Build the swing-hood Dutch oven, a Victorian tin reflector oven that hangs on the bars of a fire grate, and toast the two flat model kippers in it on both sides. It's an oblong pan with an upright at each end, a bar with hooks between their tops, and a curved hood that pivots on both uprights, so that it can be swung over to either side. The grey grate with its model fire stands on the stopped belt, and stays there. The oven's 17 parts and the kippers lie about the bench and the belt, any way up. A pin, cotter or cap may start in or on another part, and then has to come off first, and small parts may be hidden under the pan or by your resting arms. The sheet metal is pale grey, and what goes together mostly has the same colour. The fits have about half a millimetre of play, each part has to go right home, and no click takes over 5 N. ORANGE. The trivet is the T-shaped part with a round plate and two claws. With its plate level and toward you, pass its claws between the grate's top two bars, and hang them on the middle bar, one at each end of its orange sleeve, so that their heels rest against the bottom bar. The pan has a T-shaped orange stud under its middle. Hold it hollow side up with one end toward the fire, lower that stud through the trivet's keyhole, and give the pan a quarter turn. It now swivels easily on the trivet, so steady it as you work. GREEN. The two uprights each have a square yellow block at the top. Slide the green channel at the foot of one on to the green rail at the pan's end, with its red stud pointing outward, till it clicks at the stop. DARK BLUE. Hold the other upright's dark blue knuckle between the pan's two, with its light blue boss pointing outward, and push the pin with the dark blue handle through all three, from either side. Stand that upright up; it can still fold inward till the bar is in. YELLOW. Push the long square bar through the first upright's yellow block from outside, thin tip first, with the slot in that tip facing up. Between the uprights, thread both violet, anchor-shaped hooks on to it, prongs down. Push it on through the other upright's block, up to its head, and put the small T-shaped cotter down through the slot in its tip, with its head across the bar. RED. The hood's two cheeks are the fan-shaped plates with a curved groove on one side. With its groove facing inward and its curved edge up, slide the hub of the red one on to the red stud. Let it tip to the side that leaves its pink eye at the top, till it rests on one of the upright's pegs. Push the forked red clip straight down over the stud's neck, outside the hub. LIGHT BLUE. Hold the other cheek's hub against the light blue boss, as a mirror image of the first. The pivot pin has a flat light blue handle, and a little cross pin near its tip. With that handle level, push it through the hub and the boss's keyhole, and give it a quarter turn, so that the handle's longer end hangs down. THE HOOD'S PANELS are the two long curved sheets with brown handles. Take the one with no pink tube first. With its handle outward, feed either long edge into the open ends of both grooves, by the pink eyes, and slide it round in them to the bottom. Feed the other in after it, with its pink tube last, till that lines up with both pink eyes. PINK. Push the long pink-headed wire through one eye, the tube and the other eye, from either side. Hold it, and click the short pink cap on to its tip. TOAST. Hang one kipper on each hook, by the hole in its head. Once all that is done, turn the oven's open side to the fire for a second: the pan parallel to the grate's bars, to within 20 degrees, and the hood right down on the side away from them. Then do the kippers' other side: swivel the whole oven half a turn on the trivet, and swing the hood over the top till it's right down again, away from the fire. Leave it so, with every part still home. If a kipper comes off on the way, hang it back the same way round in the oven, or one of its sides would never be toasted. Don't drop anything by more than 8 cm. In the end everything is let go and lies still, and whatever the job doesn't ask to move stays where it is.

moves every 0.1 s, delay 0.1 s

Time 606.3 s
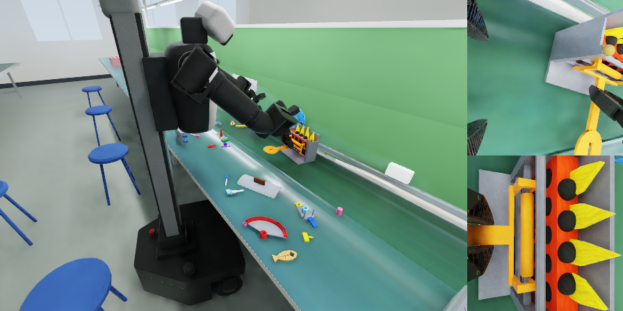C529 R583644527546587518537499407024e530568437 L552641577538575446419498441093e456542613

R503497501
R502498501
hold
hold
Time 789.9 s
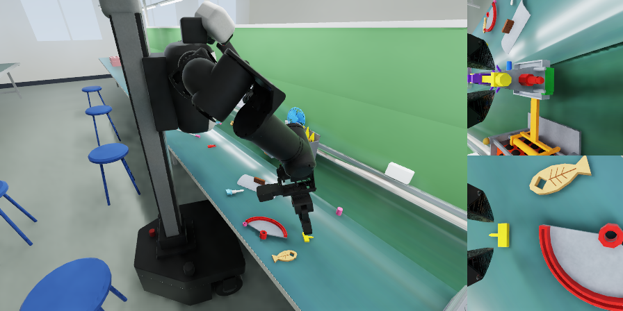C529 R561645380527596499505500600032e492521359 L544608540527572436592500539025e471501608

hold
R501507500500500501518
R502512500499500501518
R501509500499500500514
R501510499500500500506
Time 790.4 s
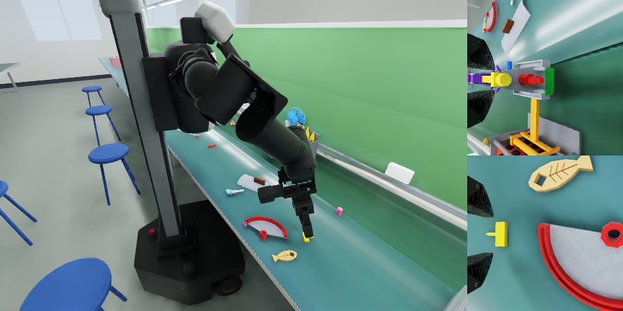C529 R562648380527596499504500600047e493523359 L544608540527572436592500539025e471501608

R501513499
R500510500
R500509499
R501511498
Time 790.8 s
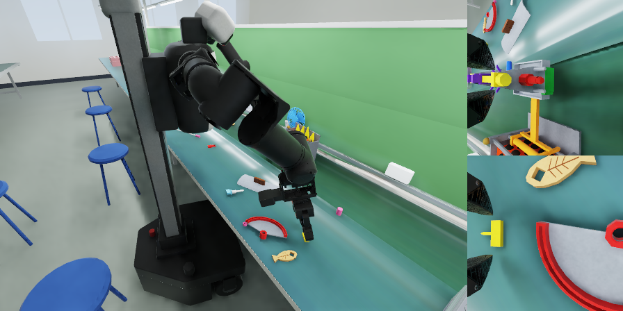C529 R563652380527596499504500600050e495525360 L544608540527572436592500539025e471501608

R500510499
R499507499
R499503499499500500473
R498502499499500501473
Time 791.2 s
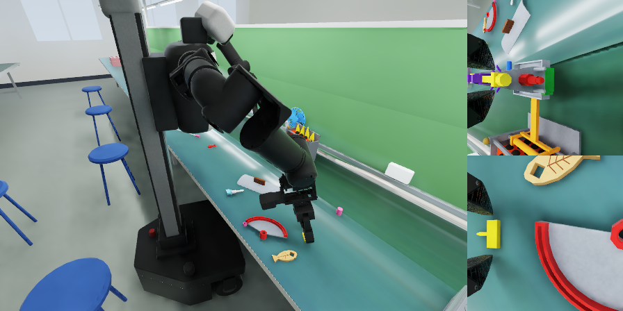C529 R564654380527596499504500600048e496527360 L544608540527572436592500539025e471501608

R497501500500500501480
R498501500500500500489
R498501500500500500489
R497501501500500501489
